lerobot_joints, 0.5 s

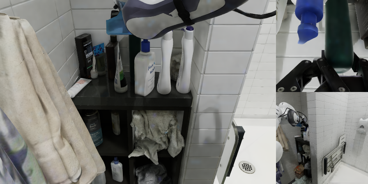R joints 25 53 2 -53 -49 133 70, 854 321 326, 70 -23 -68, 31 95 0, 45. Camera 135 471 522, 83 -18 -53, -22 -98 -1
{"j1.pos": 25.3, "j2.pos": 52.7, "j3.pos": 2.5, "j4.pos": -53.3, "j5.pos": -48.6, "j6.pos": 133.5, "j7.pos": 69.8, "grip.pos": 51}

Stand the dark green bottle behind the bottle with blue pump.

{"j1.pos": 25.5, "j2.pos": 52.3, "j3.pos": 2.5, "j4.pos": -52.6, "j5.pos": -47.8, "j6.pos": 132.6, "j7.pos": 68.8, "grip.pos": 5}
